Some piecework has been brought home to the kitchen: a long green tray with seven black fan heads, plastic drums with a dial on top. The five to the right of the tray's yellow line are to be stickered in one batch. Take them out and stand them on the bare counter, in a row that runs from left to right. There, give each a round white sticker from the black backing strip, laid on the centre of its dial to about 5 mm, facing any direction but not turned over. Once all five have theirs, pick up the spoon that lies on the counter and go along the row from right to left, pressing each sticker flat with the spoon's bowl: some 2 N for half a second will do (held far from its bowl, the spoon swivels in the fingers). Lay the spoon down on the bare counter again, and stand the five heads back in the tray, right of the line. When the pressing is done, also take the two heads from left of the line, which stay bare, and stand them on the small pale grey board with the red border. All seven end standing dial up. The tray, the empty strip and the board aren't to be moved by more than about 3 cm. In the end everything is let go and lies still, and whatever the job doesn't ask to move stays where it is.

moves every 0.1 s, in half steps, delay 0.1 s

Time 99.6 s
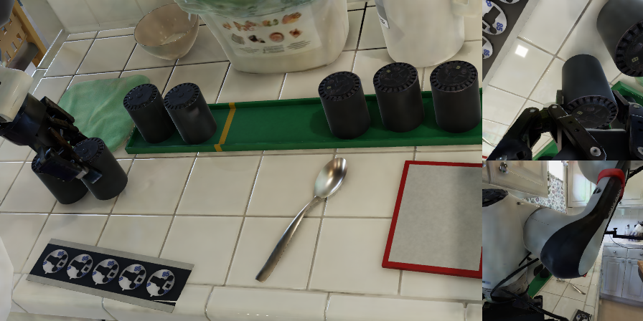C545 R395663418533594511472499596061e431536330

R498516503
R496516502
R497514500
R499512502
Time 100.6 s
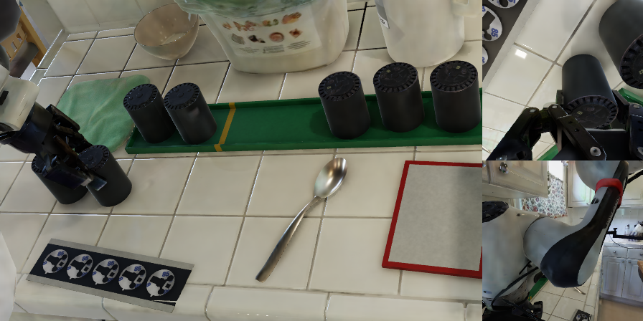C545 R395667419533594510472499596061e431538331

R500498500497498500528
R500452500497498500528
R501406498497498500521
R538402497497498500512
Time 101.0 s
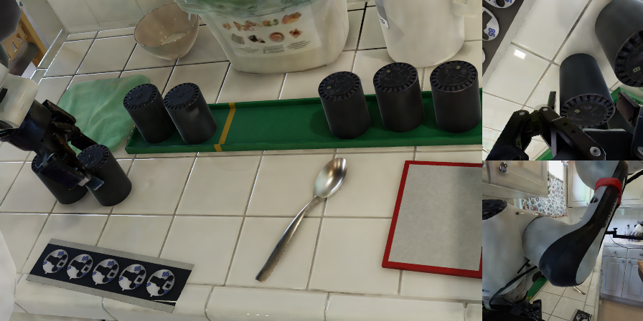C545 R395665420533594512472498596080e431537330

R574412489
R616444481493500499500
R646472474490500500500
R655490473492500501500
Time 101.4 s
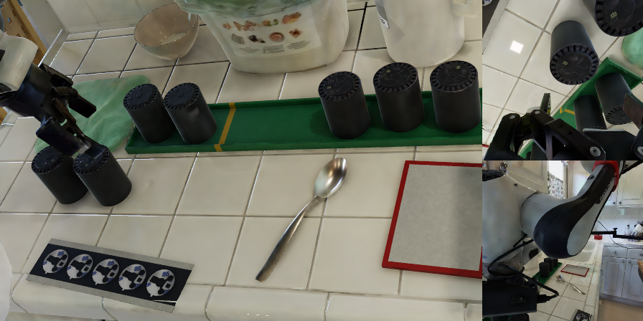C545 R404654424534593513472497596089e435531328

R652494474493498502500
R646492474495498504500
R641488475495496504500
R640486477495496504500
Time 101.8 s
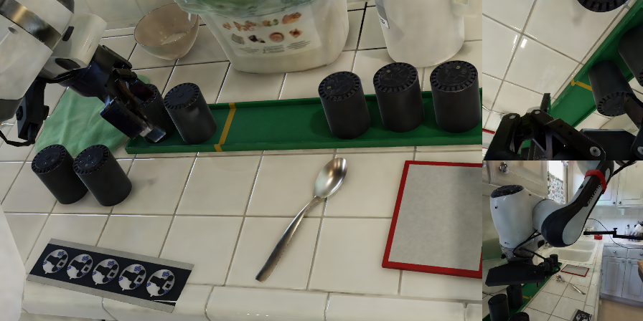C545 R427655426534593511473498596089e444527328

R640486477496496502500
R638486478
R637488477
R636488479
